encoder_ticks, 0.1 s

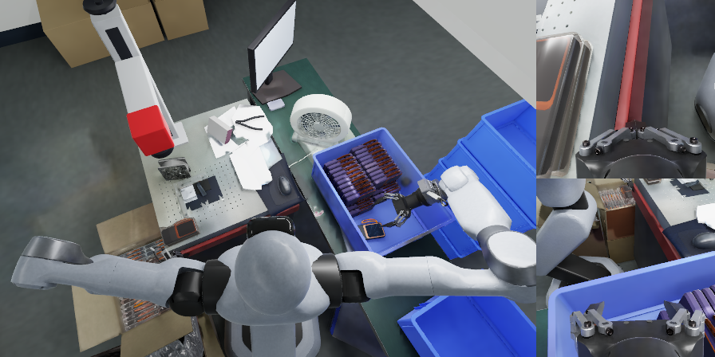R joints -51 -30 -12 96 62 34 -82, 245 -409 190, -6 66 -75, 100 9 0, 85. L joints 85 20 28 -126 -31 -7 -27, 205 356 -63, 47 -25 -85, -83 -47 -32, 0. Camera -107 8 1214, 46 -2 -89, -6 -100 -1
1473,1712,1917,3143,2753,2433,1116,85,3014,2276,2370,619,1694,1971,1745,0

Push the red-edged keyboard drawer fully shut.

1473,1712,1917,3143,2753,2433,1116,86,3014,2290,2390,614,1709,1958,1711,40
